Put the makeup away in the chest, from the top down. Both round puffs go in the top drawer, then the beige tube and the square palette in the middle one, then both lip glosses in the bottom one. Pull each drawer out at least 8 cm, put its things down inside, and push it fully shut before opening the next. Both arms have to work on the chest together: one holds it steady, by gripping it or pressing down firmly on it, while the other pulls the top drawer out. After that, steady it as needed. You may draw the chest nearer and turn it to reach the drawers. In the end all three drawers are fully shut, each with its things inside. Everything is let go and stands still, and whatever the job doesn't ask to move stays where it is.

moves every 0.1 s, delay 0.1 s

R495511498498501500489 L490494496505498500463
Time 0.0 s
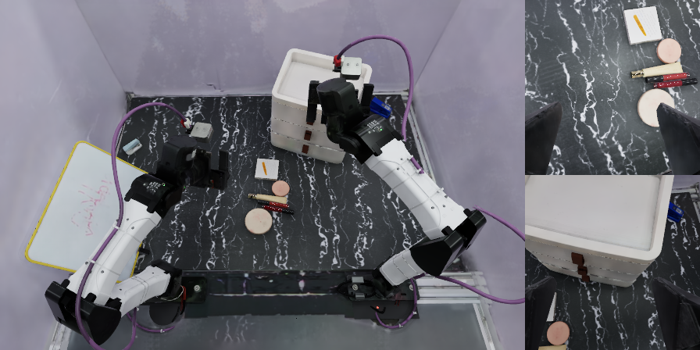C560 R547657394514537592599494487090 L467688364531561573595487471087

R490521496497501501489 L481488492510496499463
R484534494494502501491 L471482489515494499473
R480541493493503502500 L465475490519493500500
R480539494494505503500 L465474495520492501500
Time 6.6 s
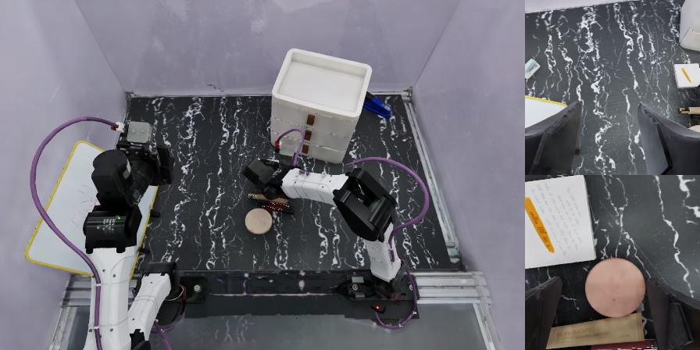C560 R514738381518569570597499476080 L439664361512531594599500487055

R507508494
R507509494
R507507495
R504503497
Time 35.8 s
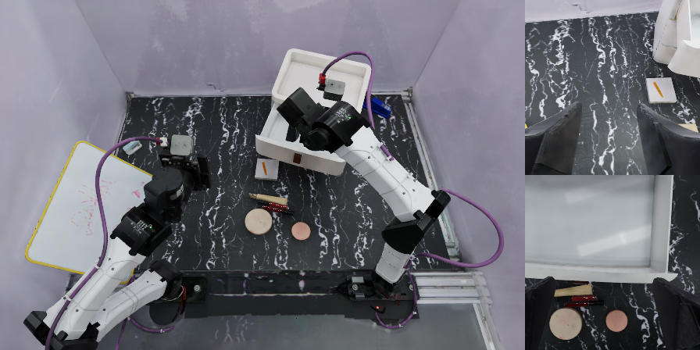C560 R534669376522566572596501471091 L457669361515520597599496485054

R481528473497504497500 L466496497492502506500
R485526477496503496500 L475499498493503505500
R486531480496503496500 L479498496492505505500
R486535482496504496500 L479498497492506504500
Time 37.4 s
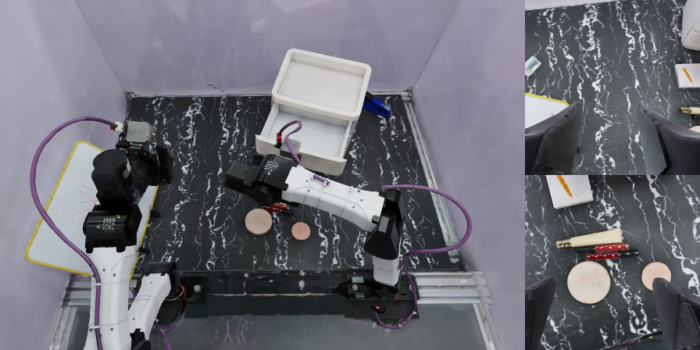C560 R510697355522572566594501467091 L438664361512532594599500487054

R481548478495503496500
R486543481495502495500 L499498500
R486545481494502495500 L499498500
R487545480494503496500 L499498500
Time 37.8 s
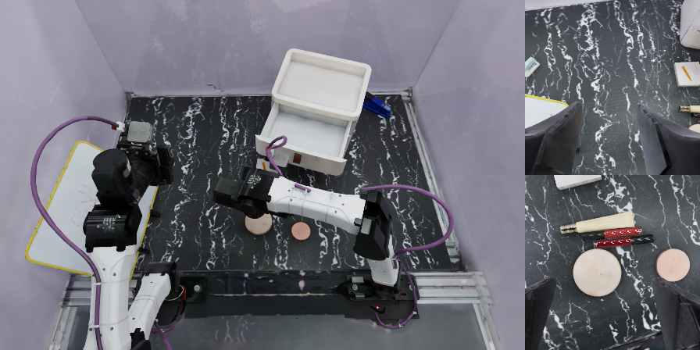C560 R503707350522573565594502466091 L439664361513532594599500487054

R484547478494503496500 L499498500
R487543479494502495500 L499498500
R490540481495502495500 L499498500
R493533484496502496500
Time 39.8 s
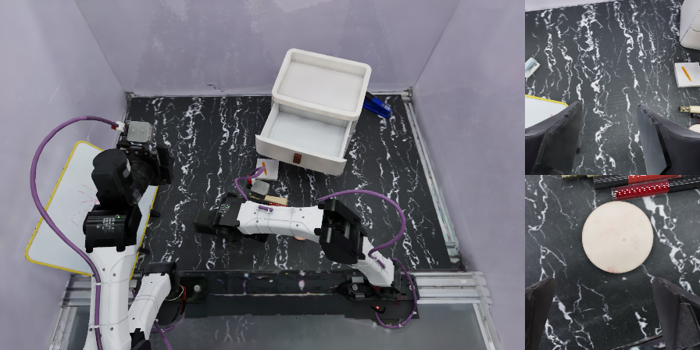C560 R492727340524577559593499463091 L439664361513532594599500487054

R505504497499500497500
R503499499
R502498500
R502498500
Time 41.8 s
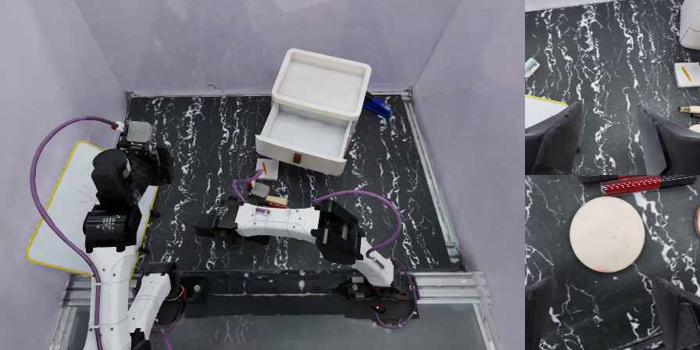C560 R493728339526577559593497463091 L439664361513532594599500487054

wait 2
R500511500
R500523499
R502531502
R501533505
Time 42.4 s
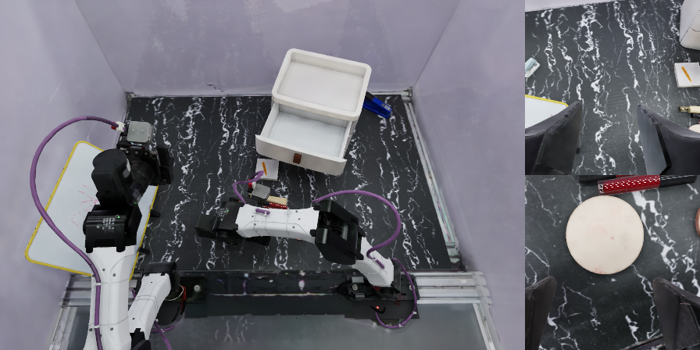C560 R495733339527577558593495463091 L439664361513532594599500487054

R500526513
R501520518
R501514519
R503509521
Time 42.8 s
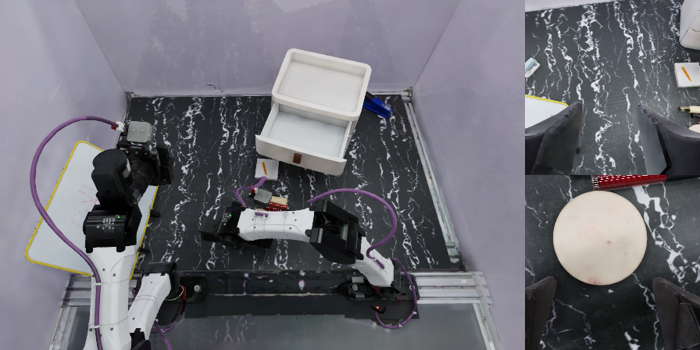C560 R495739340526577558593497463091 L439664361513532594599500487054

R503505520
R504503517
R505502516
R505501515
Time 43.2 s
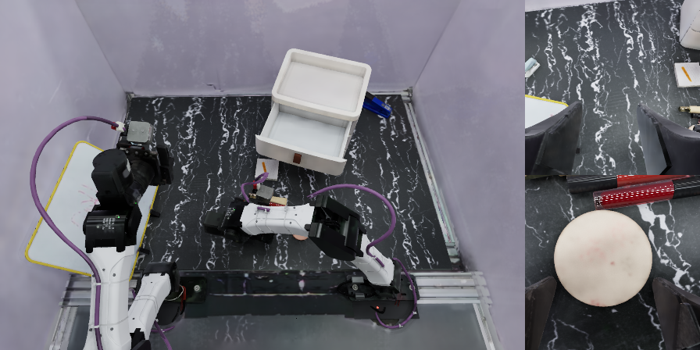C560 R496740344526577558593497463091 L439664361513532594599500487054

R504500516
R504500516
R504500513
R504500510
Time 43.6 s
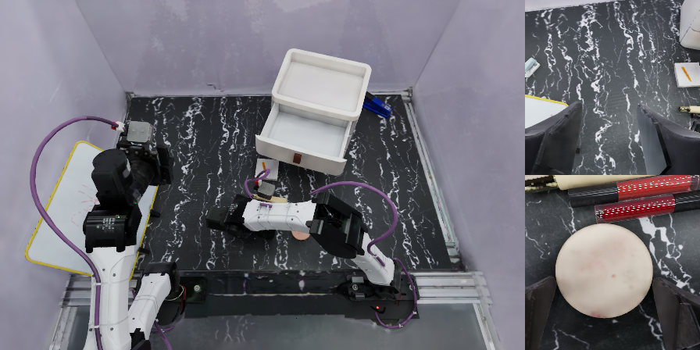C560 R497740347526577558593497463091 L439664361513532594599500487054

R503500508
R502500507
R502500507
R502499507
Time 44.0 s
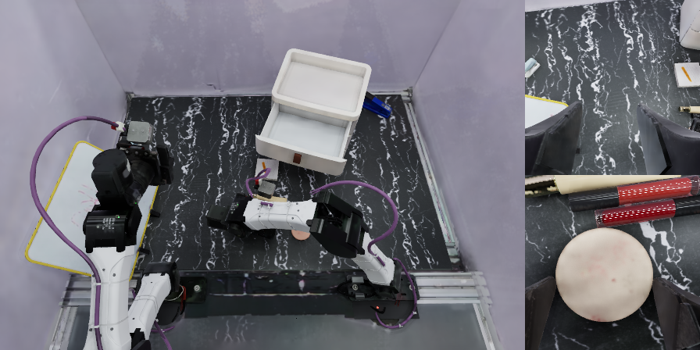C560 R497740347525577558593497463091 L439664361513531594599500487054

R502499506
R502499505
R501499503
hold
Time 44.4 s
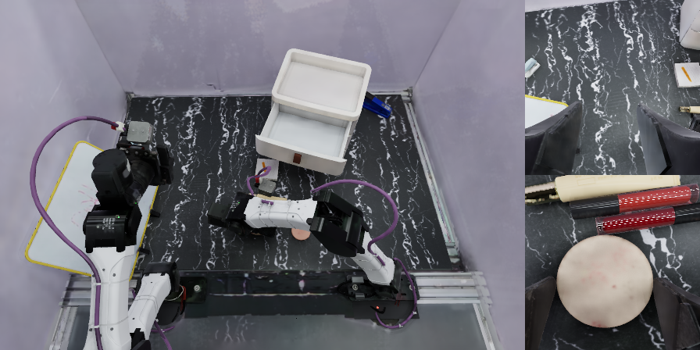C560 R497740349526577559593497463091 L439664361513531594599500487054

hold
hold
hold
R500500499500500500475
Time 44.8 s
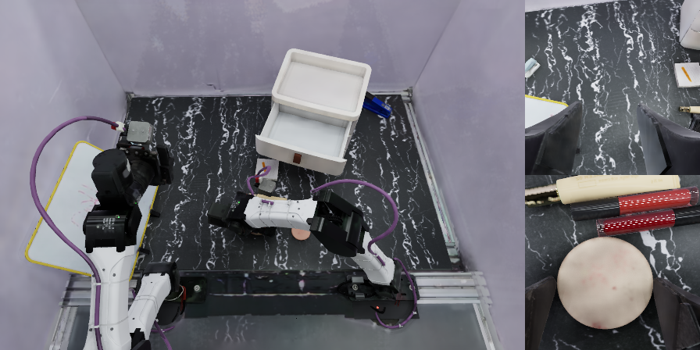C560 R497740349526577559593497463091 L439664361513531594599500487054

R500501499500500500475
R500501499500500500481
R500500499500500500487
R500500499500500500487
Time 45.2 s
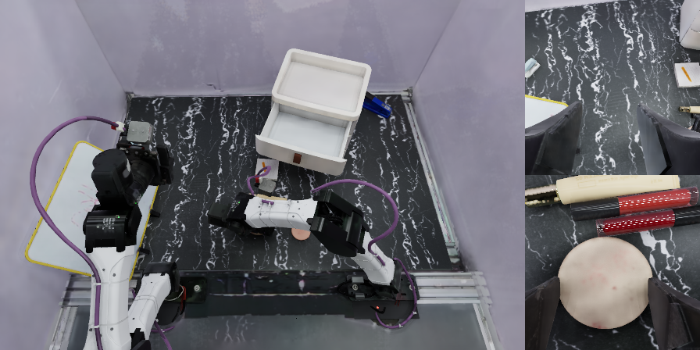C560 R498740349526577559593497463080 L439664361513531594599500487054

R500500499500500500487
R500488500
R500476500
R504454502
R505435505502500500490
R511421510504499501490
R519418513505498499490
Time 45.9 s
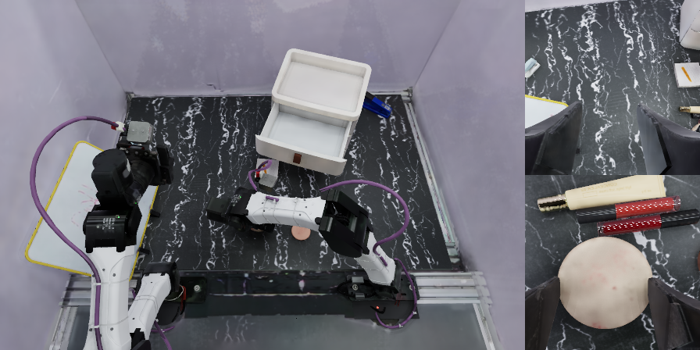C560 R498723350523576561593501464080 L439664361513531594599500487054

R528421515505498497490
R531425517505497496490
R532428518505496496490
R533429518505495496490
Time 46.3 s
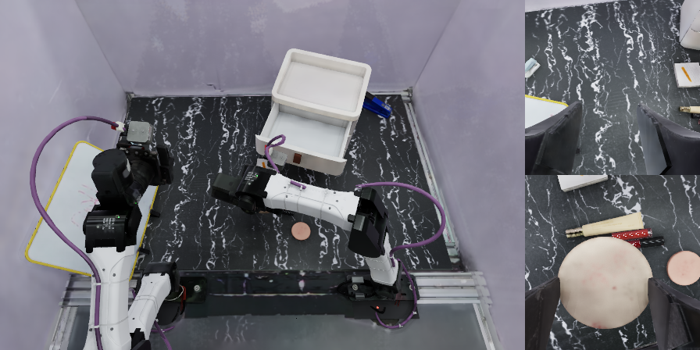C560 R504703355521573565593504465080 L439664361513531594599500487054

R534429521506494498490
R535431523506494499490
R536439527505494499490
R534446531503495499490
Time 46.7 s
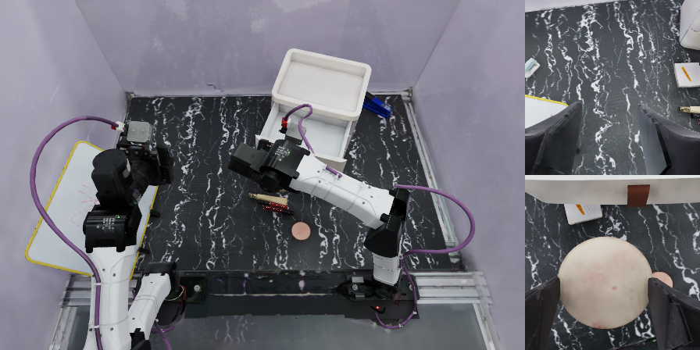C560 R517679364518569571594509468080 L439664361513531594599500487054

R530462535501496498490
R526476535498496498490
R522486534495496498490
R509493523495495500490
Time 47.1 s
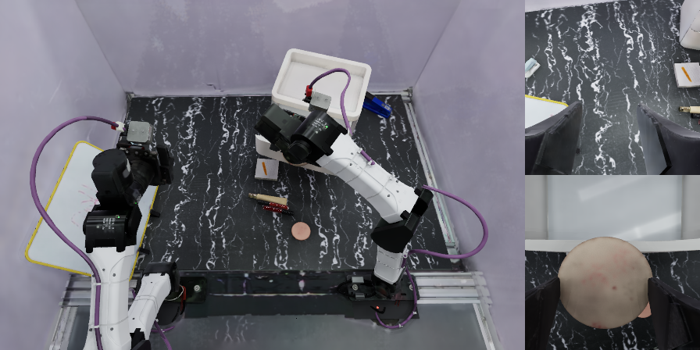C560 R529669375520567572594508466080 L439664361513531594599500487054

R505497526495495501490
R504508529493495500490
R508511538492496501490
R504510534493497502490
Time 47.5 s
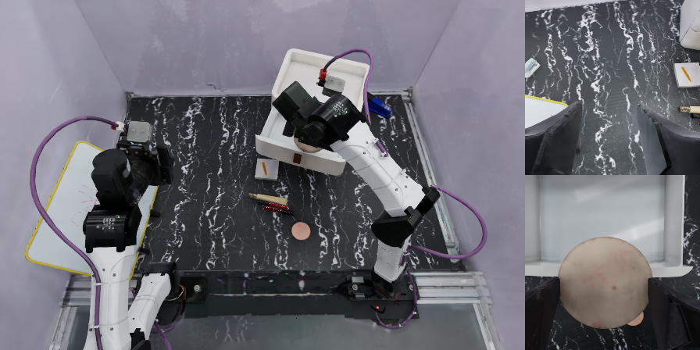C560 R536667383522569569593506465080 L439664361513531594599500487054

R501514534494497503490
R500518534494496503490
R499519532494496503490
R500527534495498503490
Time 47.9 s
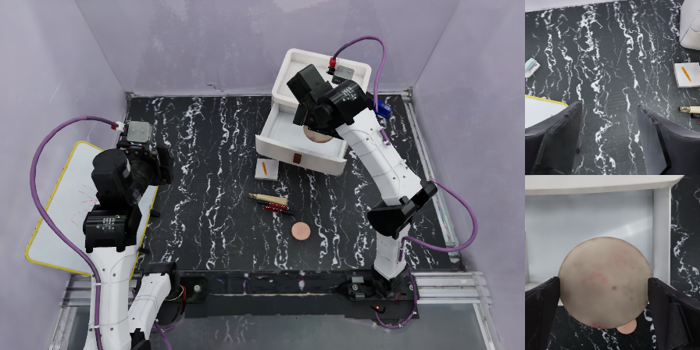C560 R542670390524572565593503463080 L439664361513531594599500487054

R496534532496499503490
R492544527496500503490
R491550523495501502490
R489535519498500504490
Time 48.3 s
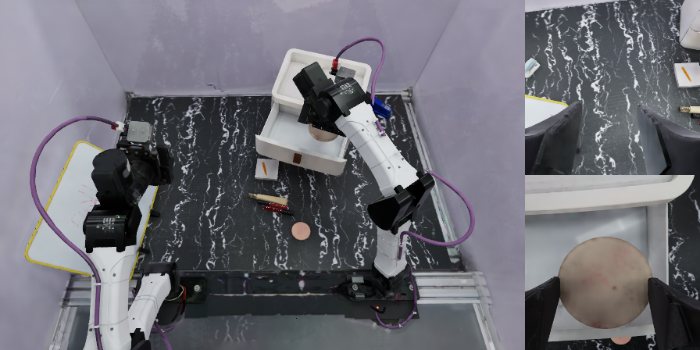C560 R545682394528576559592496461080 L439664361513531594599500487054

R487528519501501505490
R488525519501502505490
R490528518500502504490
R491523516500502504490
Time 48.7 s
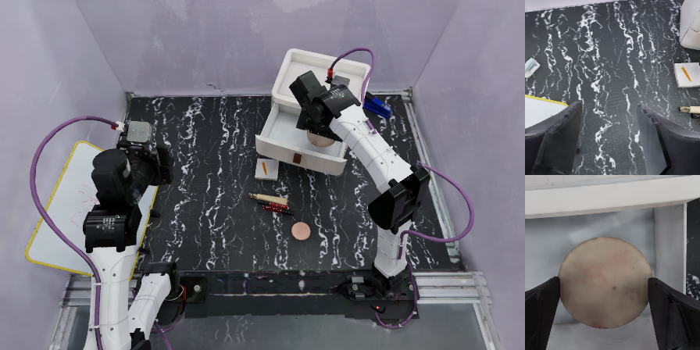C560 R545688397529576558591496460080 L439664361513531594599500487054

R491523516500503504490
R491523516500503503490
R491525515499503503490
R492527515498502502490
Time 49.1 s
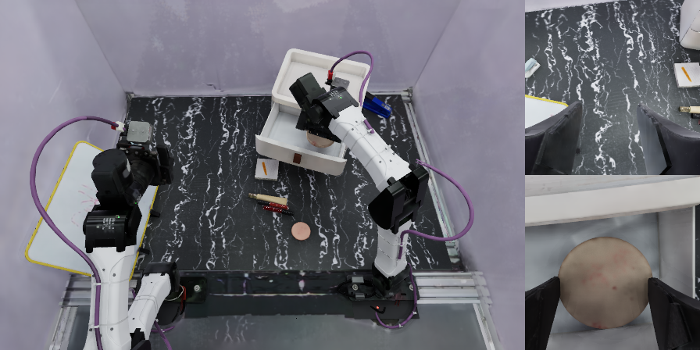C560 R544690398529576558591497458080 L439664361513531594599500487054

R493528515498502502490
R493527515498502501490
R493526514498502501490
R492525514498502502490
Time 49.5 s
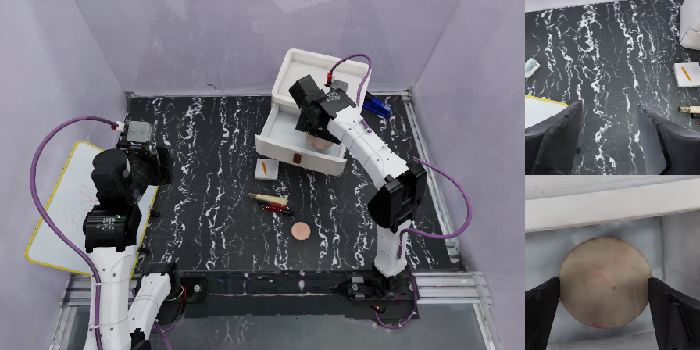C560 R545693399530576557590496457080 L439664361513531594599500487054

R493522512499502502490
R493520511
R493518511
R493515511
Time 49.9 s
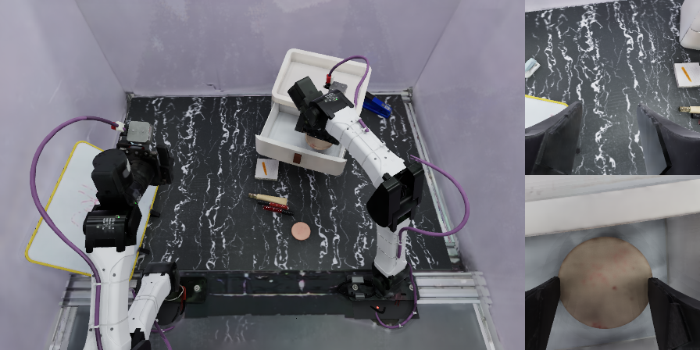C560 R544695399531577556590496457080 L439664361513531594599500487054

R493515510
R493515510
R494514509
R496511506
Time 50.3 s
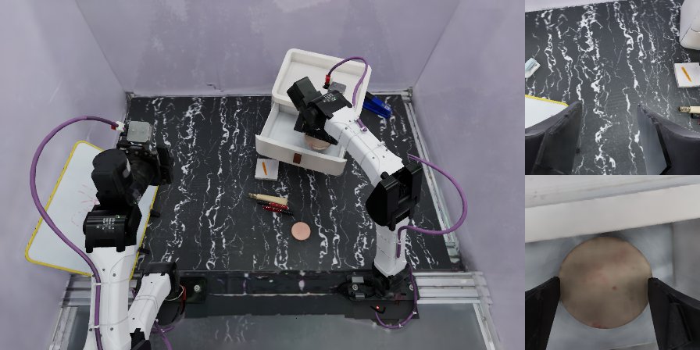C560 R544698401531577556590496456080 L439664361513531594599500487054

R497504503
R497498500
R498498499
R498498498
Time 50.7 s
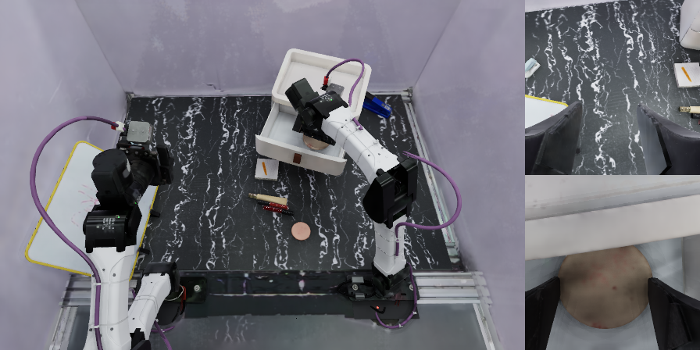C560 R543699402531577556589497455080 L439664361513531594599500487054

R499498498
R499498499
R500497499
R500498499
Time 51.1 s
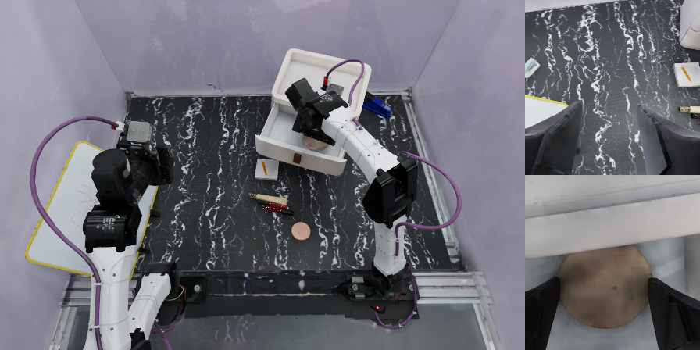C560 R543700402530578555589497455080 L439664361513531594599500487054

R500497499
R500497499
R500497499
R500497499
R500497499
R500498499
R500498499
R500498499
R500498499
R501498499500500500514
R500498499500500500513
R500498499500500500511
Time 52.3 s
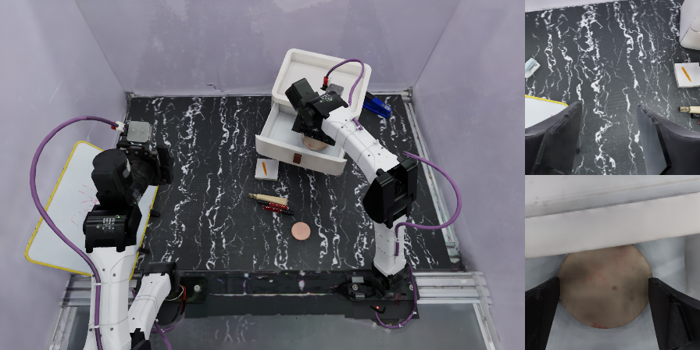C560 R543700402530578555589497455091 L439664361513531594599500487054

R500497500
R500497500
R500497501
R499497501
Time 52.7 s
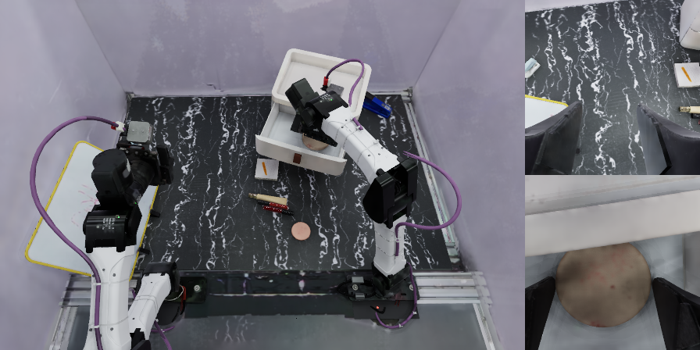C560 R543700402530578555589496455091 L439664361513531594599500487054

R498487497501499500500
R497477494
R496464487501497499500
R496459481501496498500
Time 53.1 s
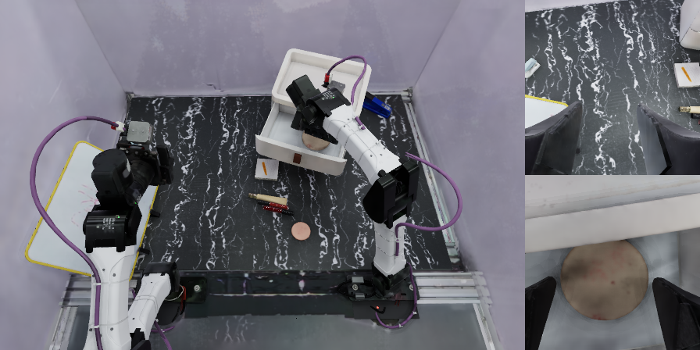C560 R542690401528576558590500456091 L439664361513531594599500487054

R495458471501494495500
R495456464501493494500
R498456458502492493489
R501457455504493493489
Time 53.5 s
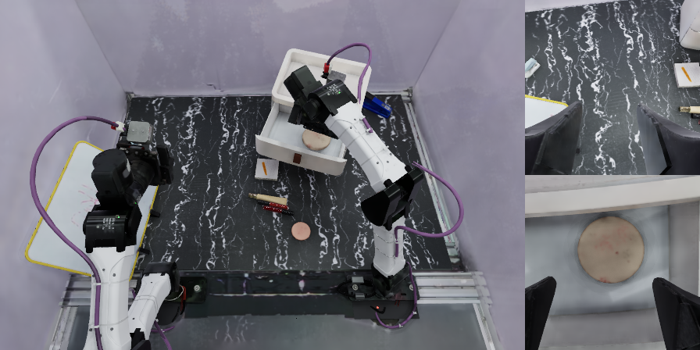C560 R538679394524575562593502462089 L439664361513531594599500487054

R503470451504494493491
R502482451504495493500
R502495464502498494500
R500511468501500493500
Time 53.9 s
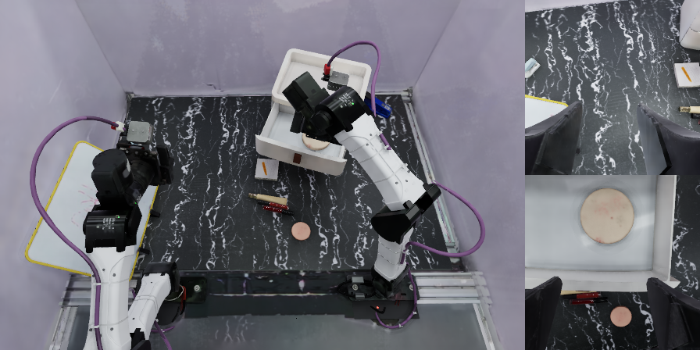C560 R537667377519571568596502471080 L439664361513531594599500487054

R497522471500501494500
R497526477499502493500
R494527479501501496500
R496529483503503498500
